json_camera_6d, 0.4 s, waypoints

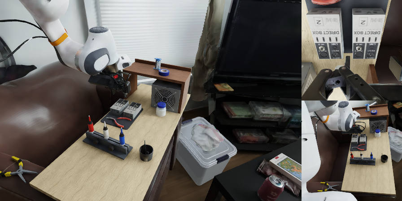R -158 -31 866, 8 65 76, -93 -23 29, 67. Camera 744, 4 -85 -52
{"arm": {"position": [-0.158, -0.031, 0.866], "rotation": [-0.364, 0.725, -0.585, -0.928, -0.231, 0.291], "gripper": 0.067}}

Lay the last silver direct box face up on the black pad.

{"arm": {"position": [-0.170, -0.085, 0.795], "rotation": [-0.361, 0.703, -0.612, -0.930, -0.222, 0.293], "gripper": 0.067}}
